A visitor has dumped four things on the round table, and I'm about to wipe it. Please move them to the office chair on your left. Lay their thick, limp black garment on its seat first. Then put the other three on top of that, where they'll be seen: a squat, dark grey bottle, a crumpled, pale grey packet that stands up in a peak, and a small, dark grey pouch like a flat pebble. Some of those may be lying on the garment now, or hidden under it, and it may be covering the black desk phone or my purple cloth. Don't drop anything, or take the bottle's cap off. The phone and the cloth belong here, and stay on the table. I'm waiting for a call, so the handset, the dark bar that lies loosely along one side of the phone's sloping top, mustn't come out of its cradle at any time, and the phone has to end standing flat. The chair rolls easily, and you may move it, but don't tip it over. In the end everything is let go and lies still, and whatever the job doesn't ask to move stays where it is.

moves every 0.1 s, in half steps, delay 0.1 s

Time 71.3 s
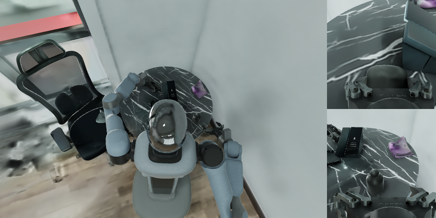C561 R590780375477557579596502526103e590733228 L497818480563573525539498408080e429727378

hold
hold
hold
hold
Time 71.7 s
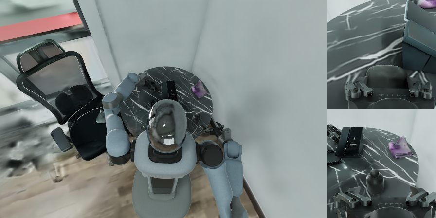C561 R590780375477557579596502526103e590733228 L497818480563573525539498408080e426726378

L491474495
L485450490
L472414487
L470392477
L464382475
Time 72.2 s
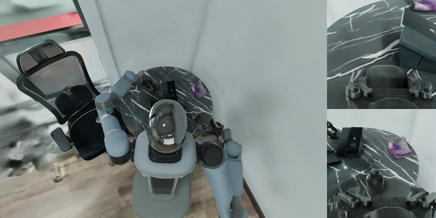C561 R590780375477557579596502526103e590733228 L491808477562574525540498408080e418722375

L463384472
L487428481e463484479
L504470495e491504492
L515500494
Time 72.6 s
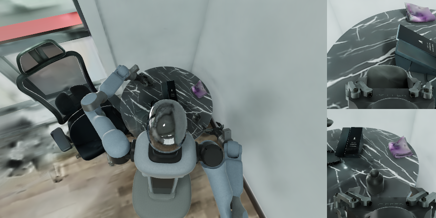C561 R590780375477557579596502526103e590733228 L483790474562574526540499408080e405714370

L508500496
L506496500
L506496500
L504498501
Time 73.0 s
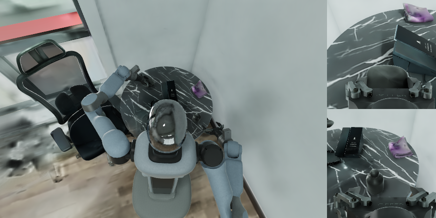C561 R590780375477557579596502526103e590733228 L484791474563574525539498408080e405715370

L503498500
hold
hold
hold
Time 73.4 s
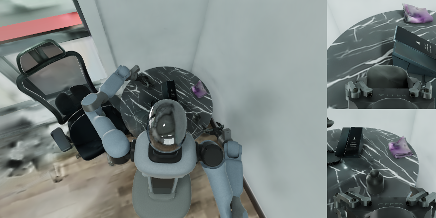C561 R590780375477557579596502526103e590733228 L485790474563573525539498408080e404715369

L473502488500492500490
L444504477500482500490
L429510469499478502490
L439508464499480502490
L447504464498482499490
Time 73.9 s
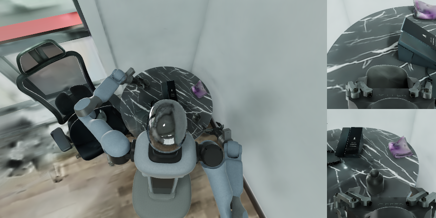C561 R590780375477557579596502526103e590733228 L473791470559574533551498414080e396716361

L440506466500480500490
L438510469500480500490
L443510465500482500490
L440510468500482500490
